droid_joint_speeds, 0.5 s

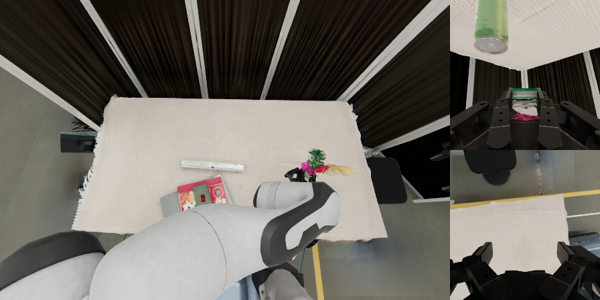R joints -10 5 -31 -105 -3 107 8, 427 -632 338, -9 -4 -100, -99 6 9, 85. L joints -22 16 -32 -122 129 154 5, 423 -286 231, 72 -49 -49, 59 81 5, 29. Camera 259 -1 859, 34 3 -94, 8 -100 0

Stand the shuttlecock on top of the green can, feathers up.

[-0.03, 0.02, -0.02, -0.07, 0.08, 0.11, -0.18, 0.01, -0.03, 0.25, -0.03, -0.01, 0.43, -0.30, -0.29, 0.99]
